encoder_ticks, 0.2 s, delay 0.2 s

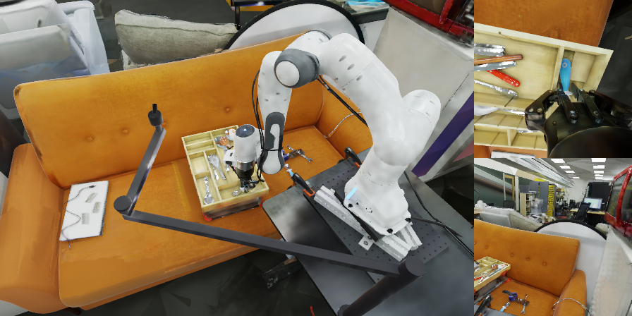R joints 23 61 5 -121 -37 179 -27, 362 265 137, -6 2 -100, -100 3 6, 25. Camera -259 655 1265, 55 -31 -78, -49 -87 0
2307,2740,2101,670,1623,4079,1741,25

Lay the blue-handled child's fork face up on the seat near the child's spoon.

2307,2741,2099,673,1623,4083,1741,0
